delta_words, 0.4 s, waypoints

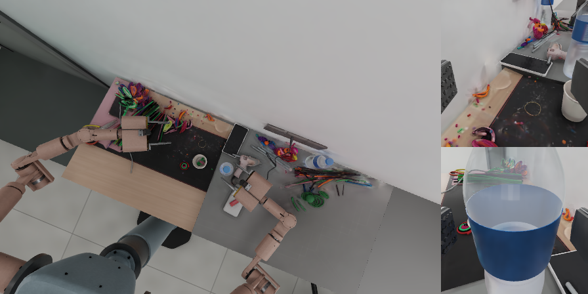R 38 1103 -34, -75 22 62, 64 0 77, 81. L -235 1058 136, 97 24 6, 6 1 -100, 81. Camera 1249, 0 100 7, 100 0 0

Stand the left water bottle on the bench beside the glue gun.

R right 41 up 13 near 33 tipaway 0 open 1 L right 0 open 1
